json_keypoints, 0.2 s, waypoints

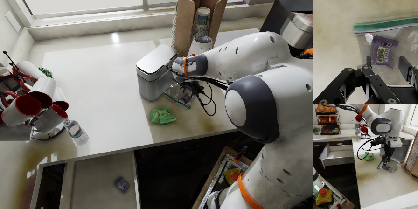R 407 -365 55, 3 0 -100, 100 -6 3, 49. Camera 183 229 789, 36 -47 -81, -81 -59 -1
{"arm": {"points": [403.5, -364.8, 174.9, 372.9, -363.1, 53.9, 441.5, -367.1, 56.1]}}

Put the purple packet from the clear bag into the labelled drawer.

{"arm": {"points": [403.4, -362.1, 140.7, 375.2, -360.5, 19.0, 444.0, -363.8, 22.6]}}
